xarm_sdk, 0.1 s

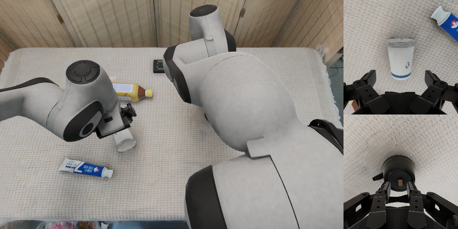R 577 -214 123, -23 -23 -95, 74 -67 -2, 30. L 485 138 118, 0 0 -100, -33 94 0, 85. Camera 197 -29 856, 39 -3 -92, -7 -100 0
right.set_servo_cartesian([577.3, -214.3, 122.8, -178.9, 18.8, 48.5])
right.set_gripper_position(296)
left.set_servo_cartesian([485.1, 138.3, 117.8, 179.9, 0.1, -160.7])
left.set_gripper_position(849)

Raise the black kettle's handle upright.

right.set_servo_cartesian([566.6, -223.2, 123.7, -180.0, 16.1, 49.2])
left.set_servo_cartesian([485.1, 138.2, 117.8, 180.0, 0.1, -160.7])
left.set_gripper_position(850)
